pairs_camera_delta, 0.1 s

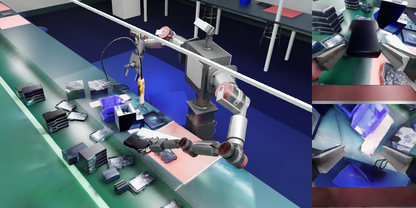R -195 -196 2277, -30 85 43, -84 -45 30, 82. L -78 258 1788, -64 16 76, 61 -50 62, 82. Camera 1320, 0 -83 -56

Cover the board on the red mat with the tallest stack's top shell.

R: position x=+1 y=+1 z=-2 rotation rx=+0.0 ry=-0.1 rz=+0.0 | L: position x=+64 y=+25 z=+13 rotation rx=-0.5 ry=+6.6 rz=+4.2 grip=-41
